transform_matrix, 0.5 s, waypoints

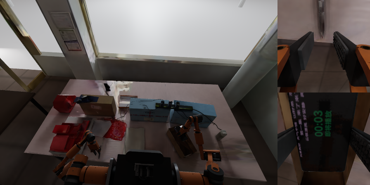R 440 -386 171, 0 0 -100, 43 -90 0, 69. L 244 458 70, -24 -10 -97, 9 -99 8, 32. Camera -95 13 1419, 66 4 -75, 6 -100 -1
right matrix: 0.901 0.434 -0.003 0.440 0.434 -0.901 0.004 -0.386 -0.001 -0.005 -1.000 0.171; gripper: 0.069
left matrix: 0.966 0.095 -0.241 0.244 0.072 -0.992 -0.100 0.458 -0.249 0.079 -0.965 0.070; gripper: 0.032

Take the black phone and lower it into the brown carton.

right matrix: 0.902 0.432 0.001 0.440 0.432 -0.902 0.006 -0.388 0.003 -0.005 -1.000 0.156; gripper: 0.050
left matrix: 0.965 0.095 -0.245 0.242 0.073 -0.993 -0.096 0.459 -0.253 0.075 -0.965 0.061; gripper: 0.034
